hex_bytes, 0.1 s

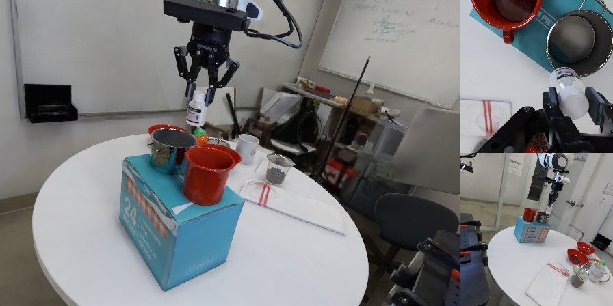R -31 147 572, 0 100 -1, -97 0 23, 34. Camera 464, 10 41 91, 97 -23 0

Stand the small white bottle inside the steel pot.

86783486E800800800FFA
